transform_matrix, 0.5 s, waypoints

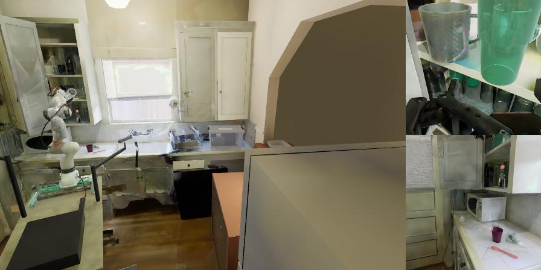R 715 -9 704, 93 26 -25, 27 -96 0, 90. Camera -2258 -447 1061, 88 -37 -31, -39 -92 0
matrix: 0.239 0.271 0.932 0.715 0.072 -0.963 0.261 -0.009 0.968 0.004 -0.250 0.704; gripper: 0.090

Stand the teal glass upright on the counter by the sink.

matrix: 0.208 0.296 0.932 0.726 0.066 -0.955 0.288 -0.033 0.976 0.001 -0.218 0.732
